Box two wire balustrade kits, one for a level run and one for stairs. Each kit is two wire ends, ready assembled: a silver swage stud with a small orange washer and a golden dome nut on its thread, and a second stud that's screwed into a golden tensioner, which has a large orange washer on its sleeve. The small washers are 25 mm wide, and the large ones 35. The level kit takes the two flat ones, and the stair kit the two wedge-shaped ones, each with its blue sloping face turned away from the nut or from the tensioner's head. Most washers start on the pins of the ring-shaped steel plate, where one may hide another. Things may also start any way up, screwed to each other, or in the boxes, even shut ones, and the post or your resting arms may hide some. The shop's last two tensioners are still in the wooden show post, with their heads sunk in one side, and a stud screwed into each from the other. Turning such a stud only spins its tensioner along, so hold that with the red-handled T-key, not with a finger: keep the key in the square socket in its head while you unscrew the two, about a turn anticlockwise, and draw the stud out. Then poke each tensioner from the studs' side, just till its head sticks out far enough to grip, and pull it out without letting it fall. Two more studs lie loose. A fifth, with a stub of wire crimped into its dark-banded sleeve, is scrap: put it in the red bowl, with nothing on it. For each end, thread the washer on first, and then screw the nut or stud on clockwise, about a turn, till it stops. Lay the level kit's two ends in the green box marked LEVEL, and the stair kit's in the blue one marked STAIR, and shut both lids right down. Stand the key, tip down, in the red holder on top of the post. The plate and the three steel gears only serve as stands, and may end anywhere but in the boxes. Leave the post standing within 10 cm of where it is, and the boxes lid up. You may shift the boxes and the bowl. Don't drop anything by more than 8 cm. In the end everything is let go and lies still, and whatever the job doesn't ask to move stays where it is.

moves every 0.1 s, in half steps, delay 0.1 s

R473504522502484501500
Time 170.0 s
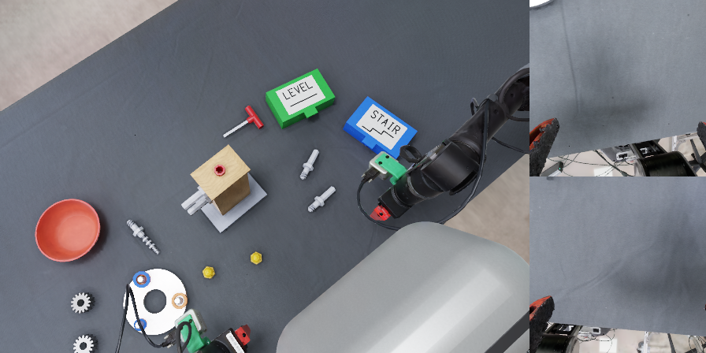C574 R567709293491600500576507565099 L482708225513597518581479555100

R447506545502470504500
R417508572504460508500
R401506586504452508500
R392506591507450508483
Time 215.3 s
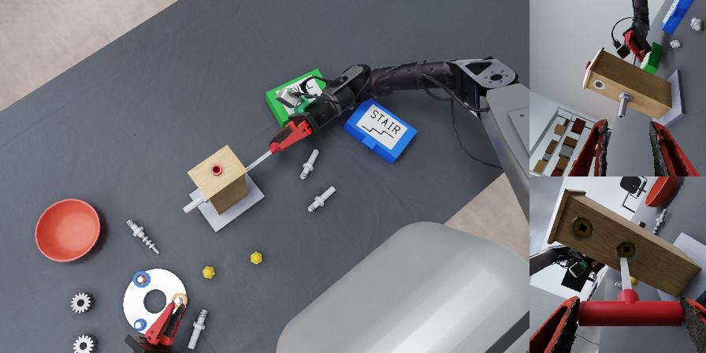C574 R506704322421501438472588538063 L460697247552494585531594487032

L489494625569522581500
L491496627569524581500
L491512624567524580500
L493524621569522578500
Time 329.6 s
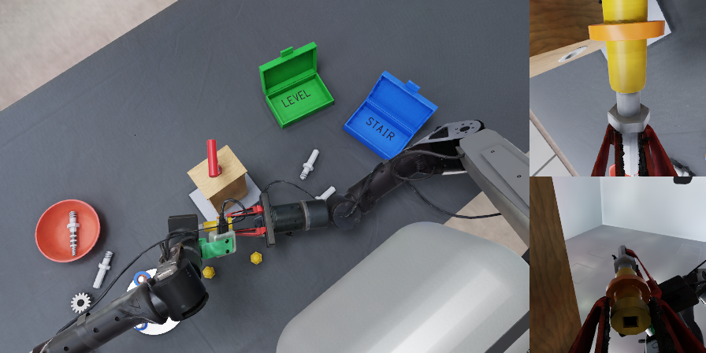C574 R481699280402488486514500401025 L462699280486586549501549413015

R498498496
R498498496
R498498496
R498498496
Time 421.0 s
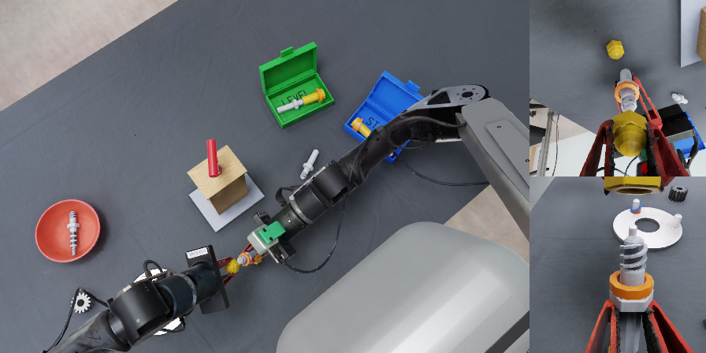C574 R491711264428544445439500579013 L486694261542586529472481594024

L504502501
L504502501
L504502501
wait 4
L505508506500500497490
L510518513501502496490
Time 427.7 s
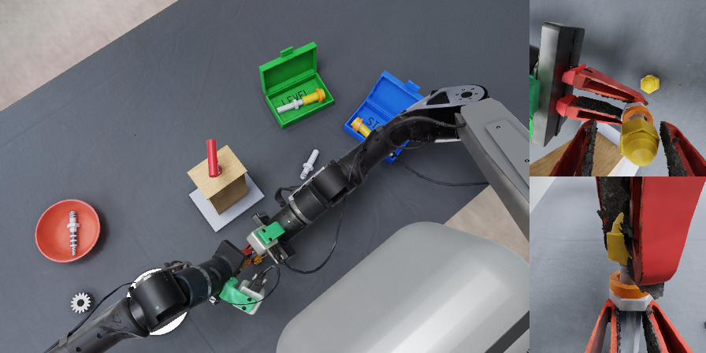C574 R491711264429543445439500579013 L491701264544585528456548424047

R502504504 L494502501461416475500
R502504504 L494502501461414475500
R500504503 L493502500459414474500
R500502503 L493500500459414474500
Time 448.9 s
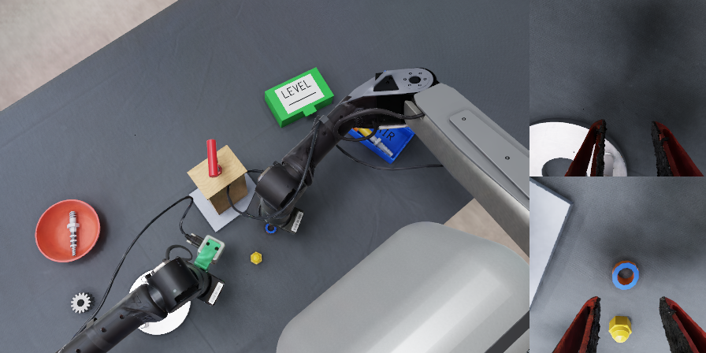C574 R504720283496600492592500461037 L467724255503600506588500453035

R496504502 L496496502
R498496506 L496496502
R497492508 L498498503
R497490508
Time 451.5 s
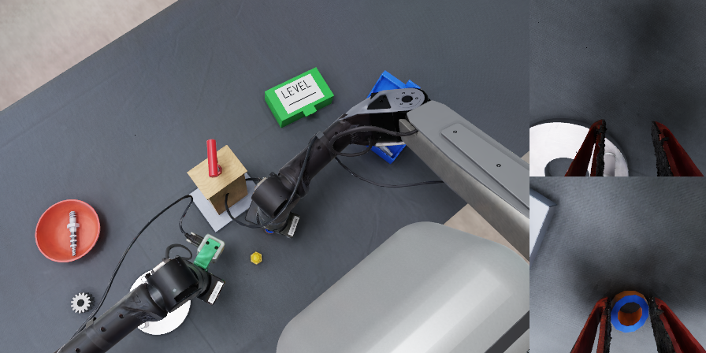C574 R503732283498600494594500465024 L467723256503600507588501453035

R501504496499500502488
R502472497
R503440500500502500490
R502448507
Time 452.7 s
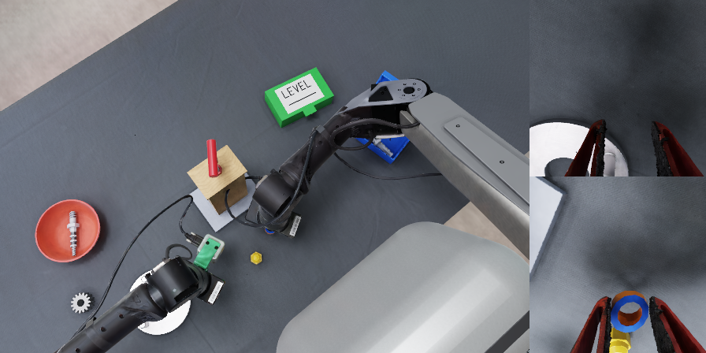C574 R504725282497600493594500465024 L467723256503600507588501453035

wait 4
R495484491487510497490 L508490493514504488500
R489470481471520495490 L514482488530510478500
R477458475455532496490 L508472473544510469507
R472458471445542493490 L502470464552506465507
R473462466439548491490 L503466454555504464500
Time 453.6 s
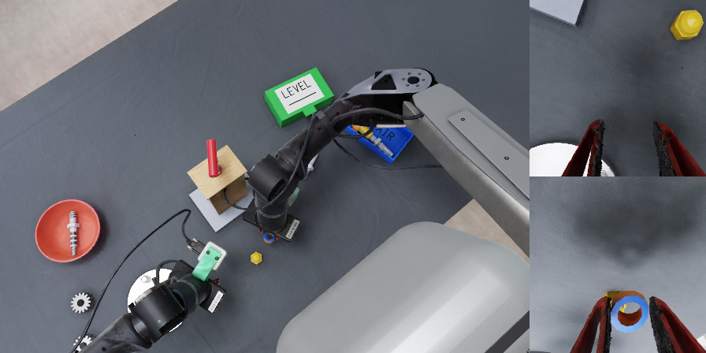C574 R502719275499595468587485453024 L473718257522593531583498445039

R475466463439548491490 L502466451556504467500
R476468462437548490490 L504466452558504471500
R475470461437548490490 L505468451558502474500
R477474457436548488490 L511468450561504476500
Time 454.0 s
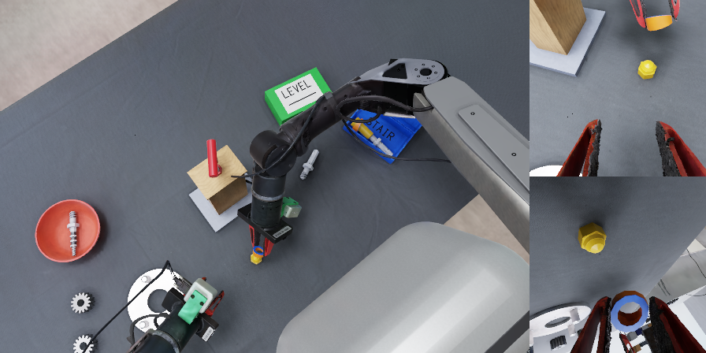C574 R497710266489573432568456441024 L476708251544563564579506440041

R479474456436548488490 L512468451563504480500
R481474455436546488490 L516472457563504483500
R484474452435546490490 L522470461565506484500
R484476452433546489490 L521480473548504487500
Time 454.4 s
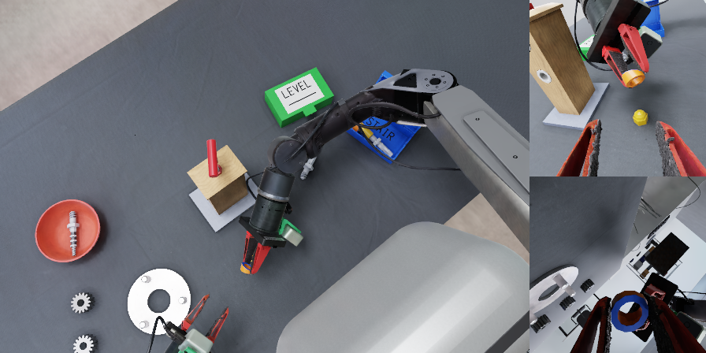C574 R491702258467538414545426450024 L479698244554519582578525443041

R486478449433546486490 L522488484537504491500
R488484453441538488490 L522492501519504495500
R493486454452530491490 L520498510
R496496472473518492490 L512498507
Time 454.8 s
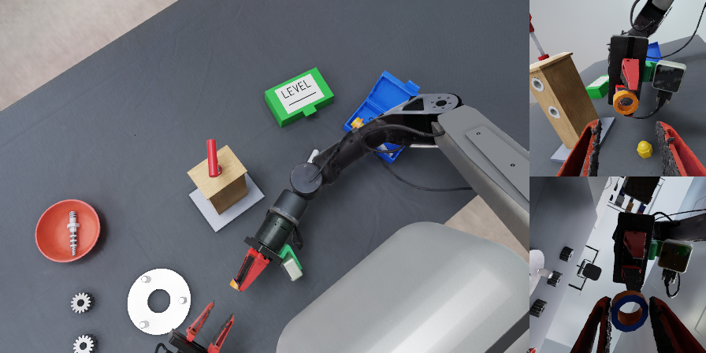C574 R487695250443505418529408475024 L482695242556498583578533448041

R503504482491506495490 L506500502
R499506494
R498502499
hold
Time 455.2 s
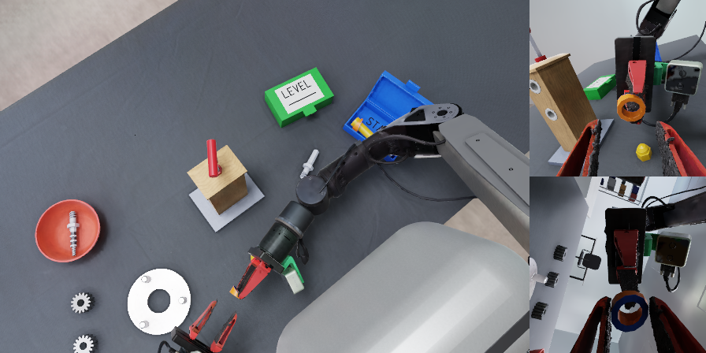C574 R487695247440500420525405481024 L483695243556498583578533447041

hold
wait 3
L512504517
L525510537501500498500
L531502539
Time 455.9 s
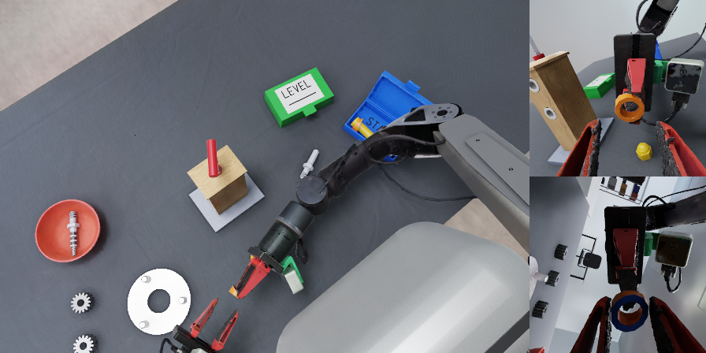C574 R487695247439500421526405481024 L484696245556499583578533447041

L527494531
L511494516
L502496507
L499500502503500500470
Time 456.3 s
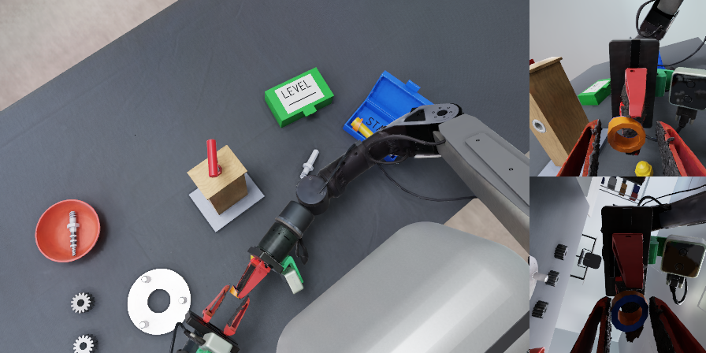C574 R487695247439500421526405481024 L489696250557497582578533447041

L497500500500500500470
L498502499500500500482
L498500499500500500488
L498500499500500500488
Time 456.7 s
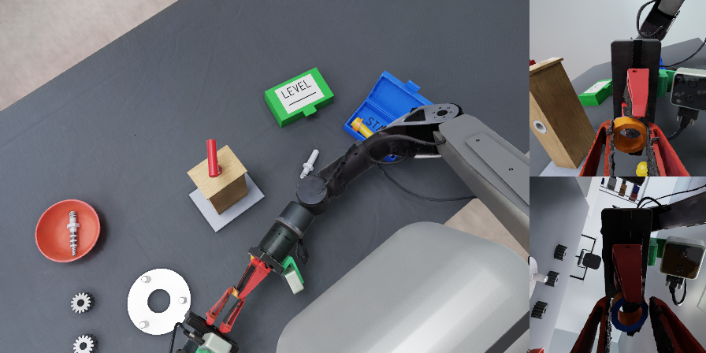C574 R487695247439500420526405481024 L488695250557496582579533447024

L498500499500500500488
hold
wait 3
R499502502500500500516
R498500499500500500516
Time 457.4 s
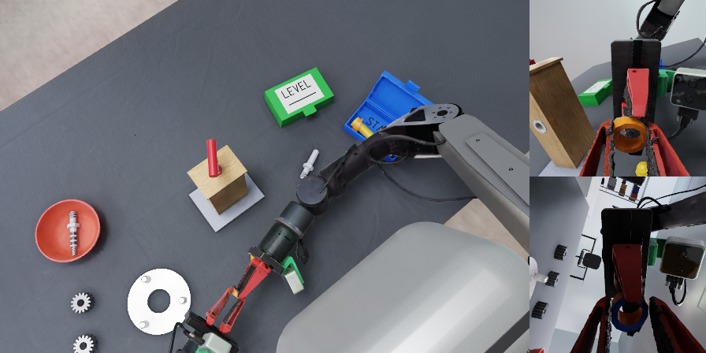C574 R487695247439500421526405481025 L488695250557496582578533447024

R526500532500498500512
R552498567
R541504562
R518506536
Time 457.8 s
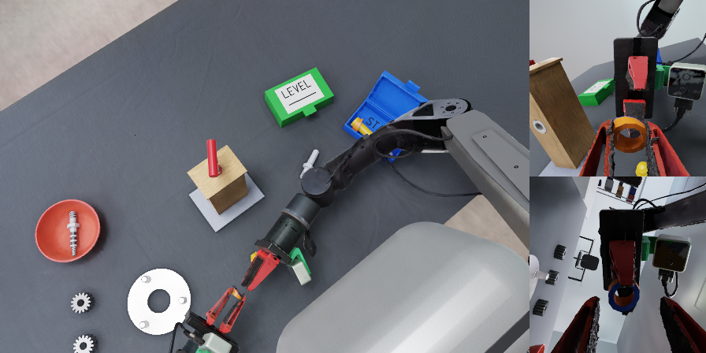C574 R492695253440499420526405482038 L489695250557496582578533447024

R505500506
R502496497
R502496497
R502496497
R502498497
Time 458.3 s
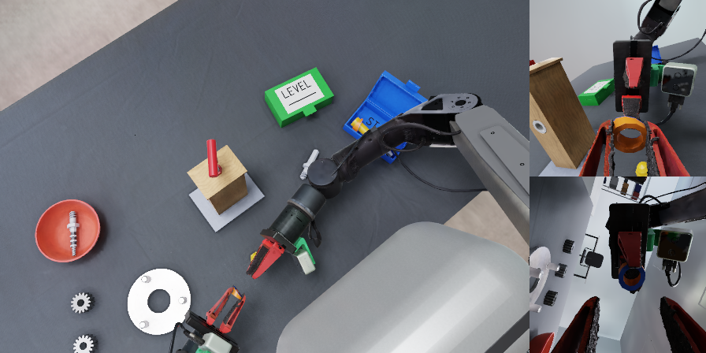C574 R493696256439501421525405480038 L489695250557496582578533447024

hold
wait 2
R507504513520496520500
R514512528541494539500
R517518546560490553500
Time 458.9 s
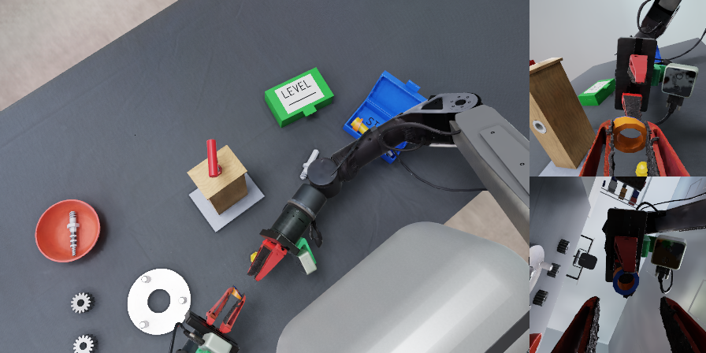C574 R494695255442501419536410474038 L489695250557496582578533447024

R521522561572486563500
R523520565576480566500
R523518565574478564500
R522516567572474563488
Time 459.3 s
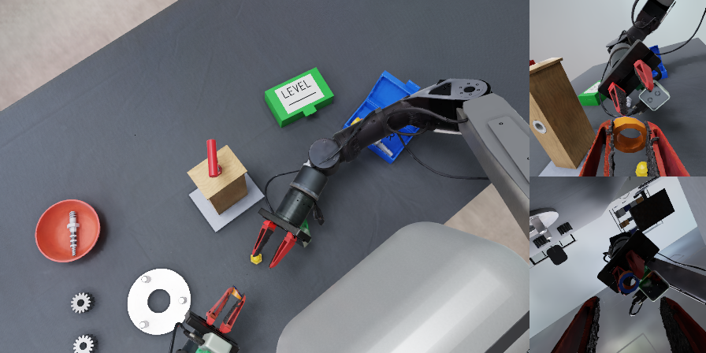C574 R499699263449515415574457448038 L489695250557496582578533447024

R523518565571470562488
R522518567571466562493
R521516564569462561500
R521514564568458560500
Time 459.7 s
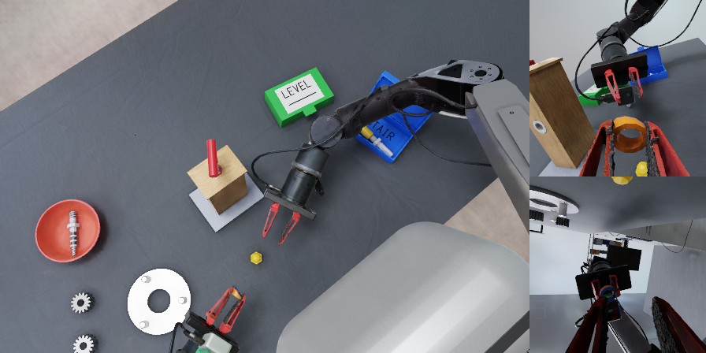C574 R504703274458536416591521464027 L489695250557496582578533447024

R523514565567454557500
R522514563564450554500
R524512561563446553500
R522512560561442549500
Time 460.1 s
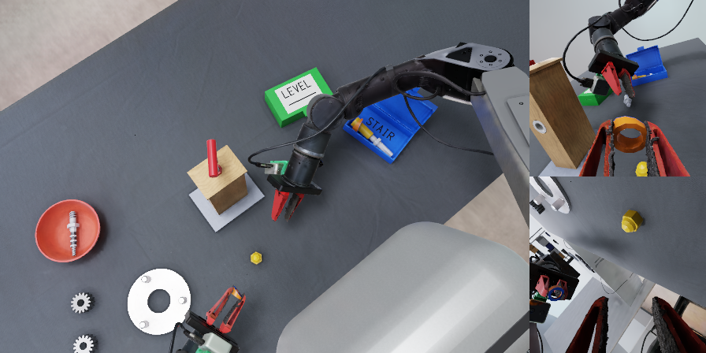C574 R509707284467557425575564516027 L489695250557496582578533447024

R524512561559440545500
R525510559556436543500
R525512559555432540500
R527512561555428537500
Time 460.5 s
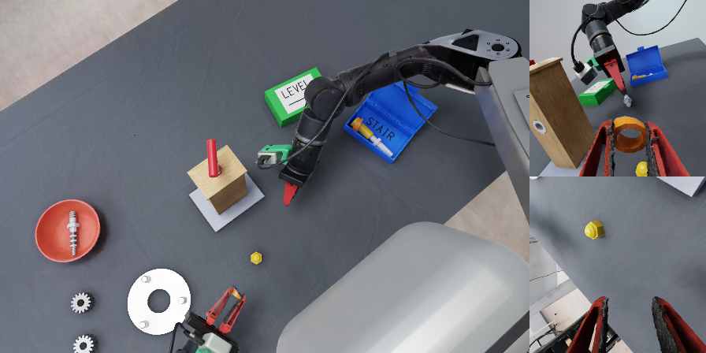C574 R515710295477576439531565569027 L489695250557496582578533447024

R525512559552426535500
R525512559549424528500
R527514561549424525500
R528516559547420521500
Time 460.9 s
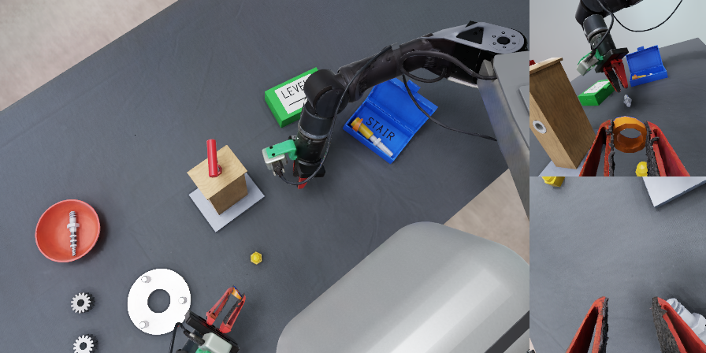C574 R520714307486590460471535589027 L489695250557496582578533447024

R532520557545418514500
R530520553540424508500
R526520548535432504500
R517520533524452501500
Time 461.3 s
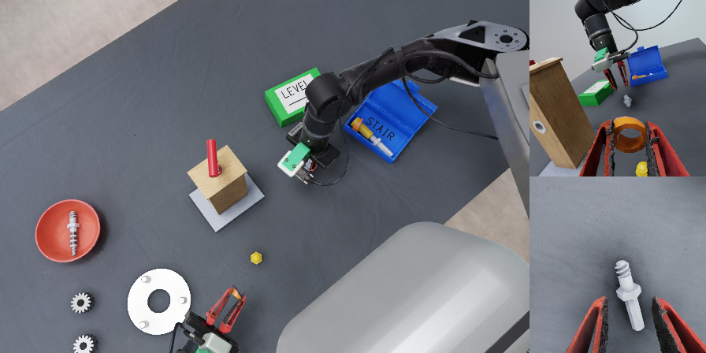C574 R525717318493598483423505563027 L489695250557496582578533447024

R514522518516468499500
R508522509507484500500
R505524504
R503518502
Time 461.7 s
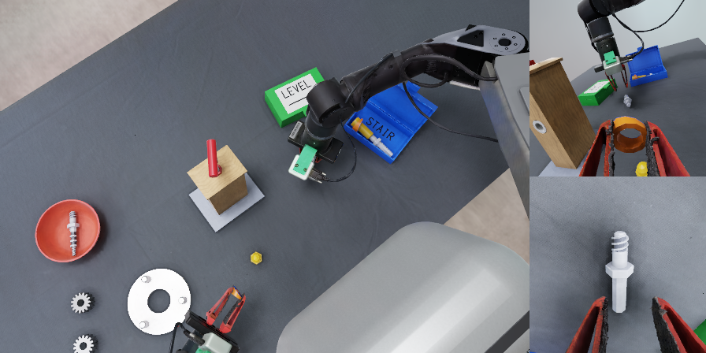C574 R526720323495600492411499546027 L489695250557496582578533447024

R502510501
R500504500
hold
hold
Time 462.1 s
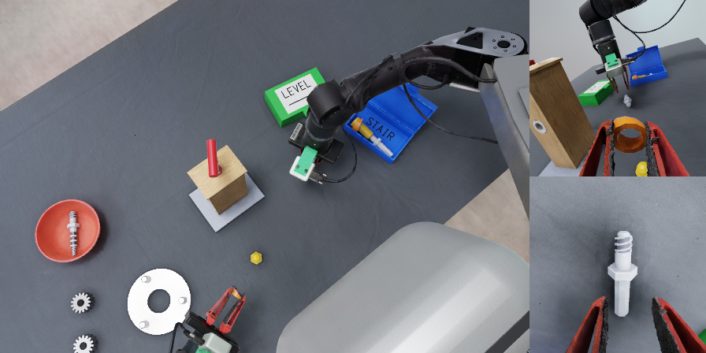C574 R527721323495600492411499546027 L489695250557496582578533447024

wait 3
R506522505498502499500
R512542507497502500500
R512550501
R508548493496500499500
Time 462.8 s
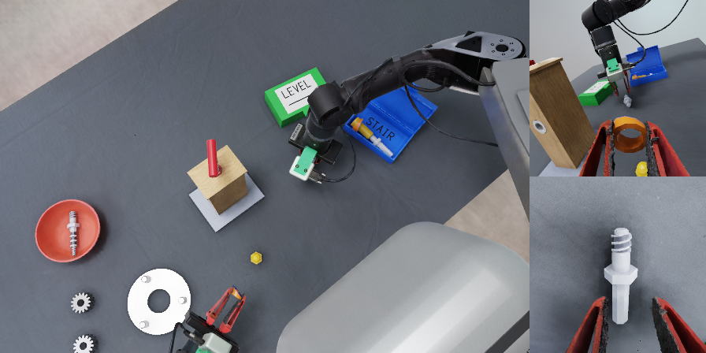C574 R527726324494599491412499547027 L489695250557496582578533447024

R503536492
R500528493
R498514493
R499506494
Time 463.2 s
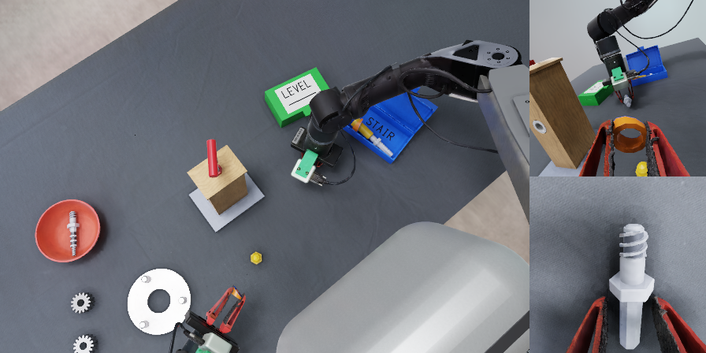C574 R529732324494599490412500547027 L489695250557496582578533447024

R499504494500500500473
R498504496500500500473
R498504496500500500486
R498504496500500500488
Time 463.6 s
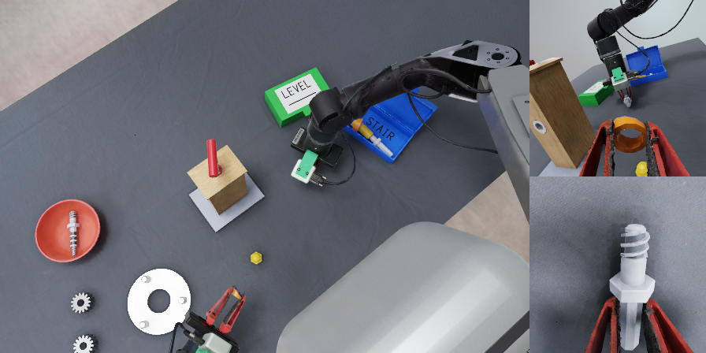C574 R529732324495599490412500547013 L489695250557496582578533447024

R498504496500500500488
R498504496499500502488
R500472497
R501440498
R503446502
R502466517
